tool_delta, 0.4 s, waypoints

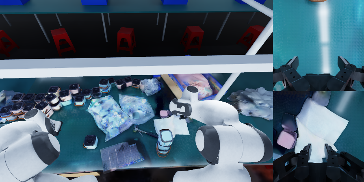R 349 949 561, 0 100 2, 47 1 -88, 30. L -564 972 399, 0 100 3, -2 3 -100, 85. Camera 1114, 1 76 65, 100 -1 0

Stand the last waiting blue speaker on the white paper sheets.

R496494497498499500501 L495505501497501501501
